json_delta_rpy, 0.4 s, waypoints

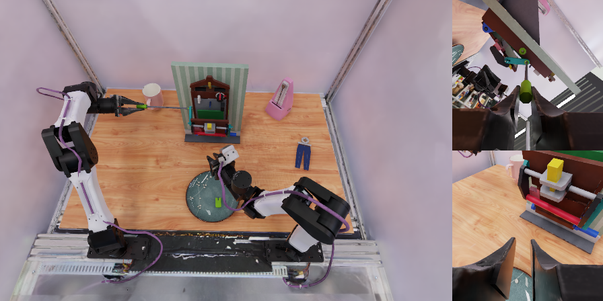R 297 -9 158, 82 57 1, 57 -82 -1, 19. L 473 267 216, 30 -91 -30, 70 -1 72, 15. Camera -120 -49 917, 50 -1 -86, 1 -100 2

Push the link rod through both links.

{"right": {"position": {"x": 0.1, "y": 0.0, "z": -0.1}, "grip": 0.23}, "left": {"position": {"x": 4.5, "y": 10.0, "z": -13.2}, "rotation": {"roll": -1.9, "pitch": 0.8, "yaw": 0.4}, "grip": 0.00}}
